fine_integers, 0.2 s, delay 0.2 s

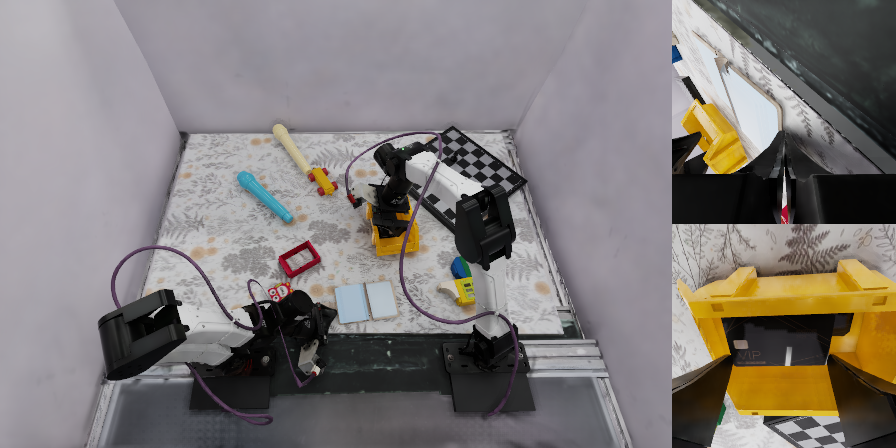R 362 -107 68, -7 23 -97, 100 5 -6, 85. L 111 63 11, 11 -73 -67, -9 66 -74, 0. Camera -195 54 953, 53 0 -85, -1 -100 -1
36232,-10721,6757,-20206,-21150,-1652,8479,11139,6322,1082,-1941,28067,-12467,0

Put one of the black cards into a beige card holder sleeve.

36920,-10365,8884,-20244,-21351,-2513,8219,11058,6431,866,-1959,28169,-12398,0
